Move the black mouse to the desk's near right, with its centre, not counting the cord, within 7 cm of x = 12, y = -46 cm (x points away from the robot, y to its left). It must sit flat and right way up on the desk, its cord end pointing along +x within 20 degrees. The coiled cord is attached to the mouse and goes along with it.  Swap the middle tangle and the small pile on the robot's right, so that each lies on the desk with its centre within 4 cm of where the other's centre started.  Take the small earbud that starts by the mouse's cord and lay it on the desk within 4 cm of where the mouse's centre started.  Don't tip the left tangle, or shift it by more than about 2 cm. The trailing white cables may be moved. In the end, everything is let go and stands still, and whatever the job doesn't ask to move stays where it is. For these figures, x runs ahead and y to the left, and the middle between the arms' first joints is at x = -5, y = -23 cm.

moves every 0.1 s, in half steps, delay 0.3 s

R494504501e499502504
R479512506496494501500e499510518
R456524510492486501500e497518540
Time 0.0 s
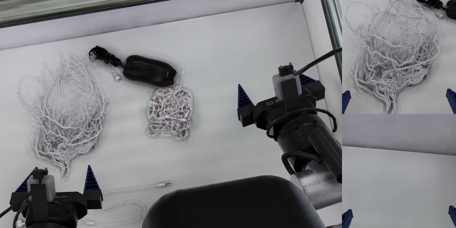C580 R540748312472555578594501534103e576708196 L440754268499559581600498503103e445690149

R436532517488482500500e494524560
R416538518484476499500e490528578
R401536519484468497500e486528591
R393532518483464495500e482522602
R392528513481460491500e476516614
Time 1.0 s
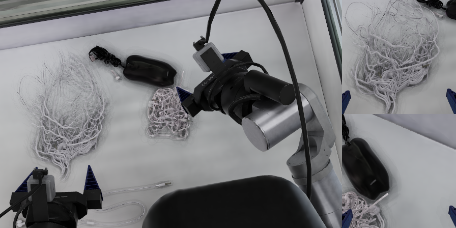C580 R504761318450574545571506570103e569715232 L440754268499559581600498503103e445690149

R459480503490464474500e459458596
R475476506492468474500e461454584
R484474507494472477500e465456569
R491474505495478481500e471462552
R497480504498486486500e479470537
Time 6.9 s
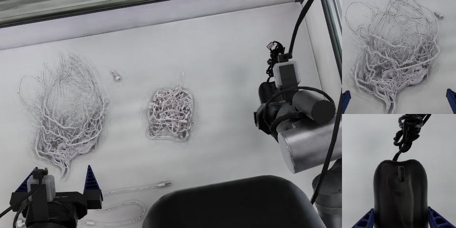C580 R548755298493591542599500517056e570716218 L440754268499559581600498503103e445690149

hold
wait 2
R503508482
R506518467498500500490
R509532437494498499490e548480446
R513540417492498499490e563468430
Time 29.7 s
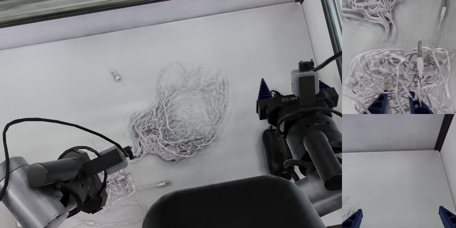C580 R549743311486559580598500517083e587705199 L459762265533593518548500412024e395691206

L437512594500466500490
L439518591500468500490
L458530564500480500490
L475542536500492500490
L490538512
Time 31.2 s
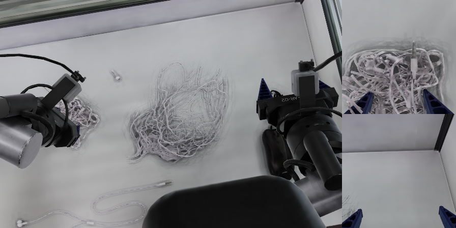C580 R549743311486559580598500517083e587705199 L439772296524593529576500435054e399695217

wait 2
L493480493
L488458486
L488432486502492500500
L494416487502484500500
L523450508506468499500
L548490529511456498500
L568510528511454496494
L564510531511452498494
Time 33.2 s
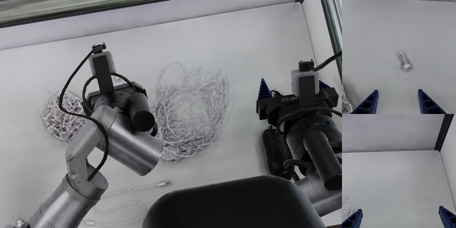C580 R549743311486559580598500517083e587705199 L464763311484583553596500528044e435714226

hold
hold
hold
hold
hold
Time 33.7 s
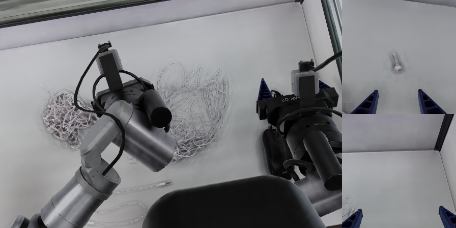C580 R549743311486559580598500517083e587705199 L466763312481583552594500534044e438713229

hold
L496518511
L490536521
L485544526
L485544526e486488522
L490534521e484486524
L491524517
L498512510
L497506504
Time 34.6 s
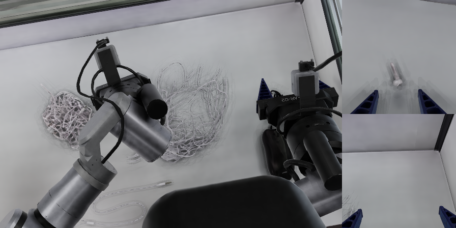C580 R549743311486559580598500517083e587705199 L465772316482583552594499534044e437712231

L502502502500500500460e490494508
L502502502500500500460e490494508
L499500504502502500471
L500500500502500500490
L498500500500500500492
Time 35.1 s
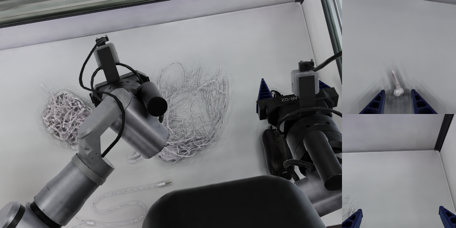C580 R549743311486559580598500517083e587705199 L464775318481583552594500535030e436711234

L500500498500500500492
L502500500500500500492
hold
hold
L499464492
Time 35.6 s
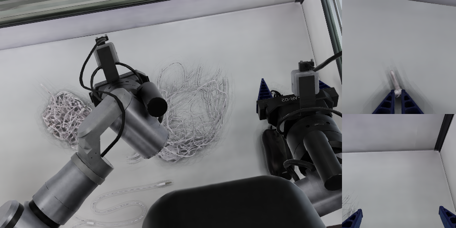C580 R549743311486559580598500517083e587705199 L463775319481583552594500534009e435710234

L501430484
L505446495
L504480501
hold
hold
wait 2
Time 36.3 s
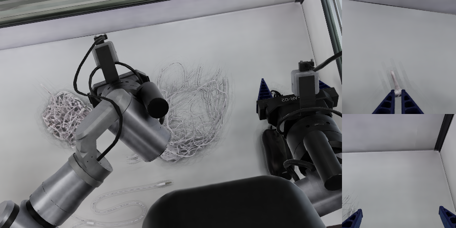C580 R549743311486559580598500517083e587705199 L464766317481583552594500534009e433710234

L502500502500512500492
L505500505500524500492
L509498506500540498492
L515498507500552498492
L511498508502554500492
L515498509502554500492
L513496508502554500492
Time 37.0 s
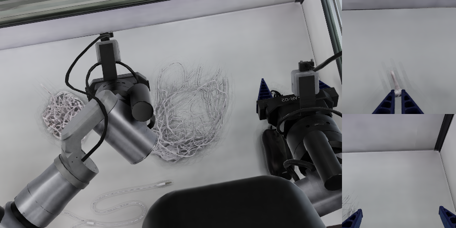C580 R549743311486559580598500517083e587705199 L466766317494583555599500512009e426708234

L510496510500554500492
L508500510500554500492
L508500512502554500492
L508502510502552502492
L508502512502552502492
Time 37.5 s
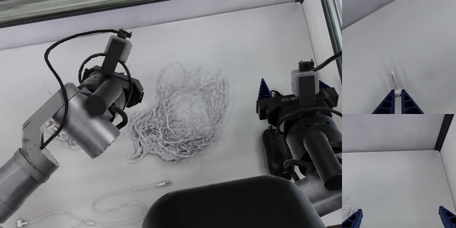C580 R549743311486559580598500517083e587705199 L470766319523583551592499461009e413700236

L508506512500552500492
L506512513500550500492
L507526516500532502492e532502528
L511540516500516502492e541516519
L509538506500508500492
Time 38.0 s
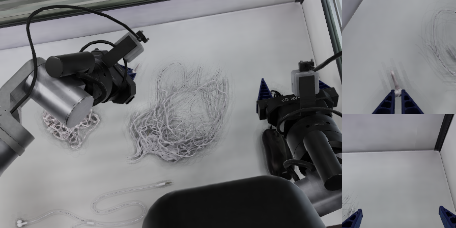C580 R549743311486559580598500517083e587705199 L474766320545583533560499420009e410691243

L497530506
L498516502500498500523
L500506498498498500523
L500502500500500500517
hold
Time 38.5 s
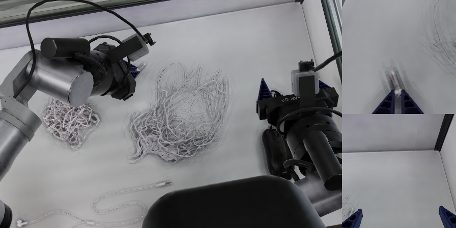C580 R549743311486559580598500517083e587705199 L476774322549583528550500413011e416693248

hold
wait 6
L489480494
L478460486
L464438475500488500505
L459428466500476498505
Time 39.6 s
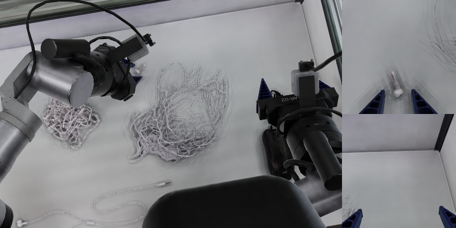C580 R549743311486559580598500517083e587705199 L475774322548583528550500413030e415692247

L468446464502464498512
L480466466504452499510
L488476463502450498514
L486476465503450496510
L486476467505450497514e510540445
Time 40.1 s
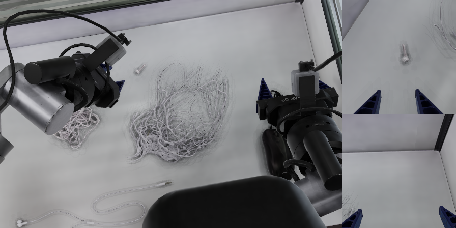C580 R549743311486559580598500517083e587705199 L465761316540583539569501428040e403689237

L486478465502450498510e521546451
L487478467503448496514
L485478469503448496510
L487480469502454498512
L486480473502458498508
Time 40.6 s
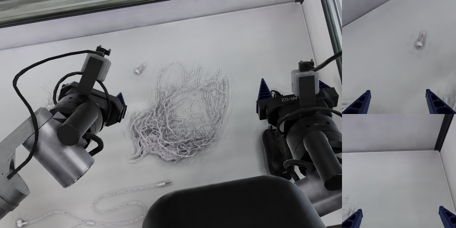C580 R549743311486559580598500517083e587705199 L460756309520582554593501464060e403696225

L492486478500470498507
L497492485500480498500
L497496493502490500500
L501498496
hold
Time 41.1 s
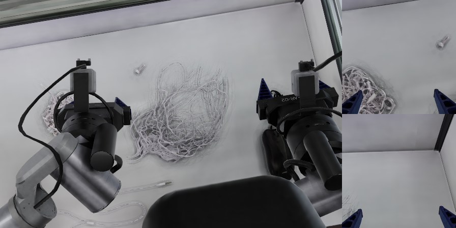C580 R549743311486559580598500517083e587705199 L456752302496580560600500506078e411705220

hold
hold
hold
hold
hold
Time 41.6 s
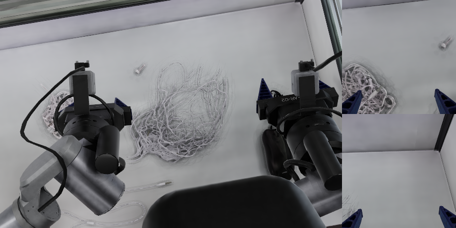C580 R549743311486559580598500517083e587705199 L456751301495580560600501508079e412706219

hold
hold
hold
hold
hold
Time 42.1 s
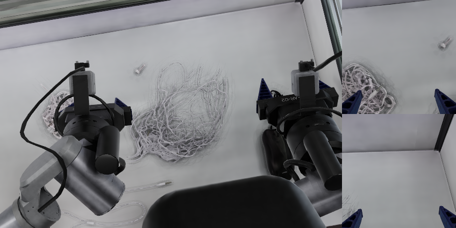C580 R549743311486559580598500517083e587705199 L456751301495580560600500508079e412706219

hold
hold
hold
hold
hold
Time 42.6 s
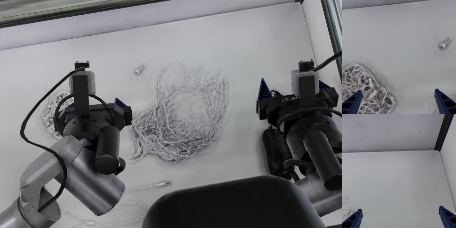C580 R549743311486559580598500517083e587705199 L456751301495580560600500508079e412706219

done
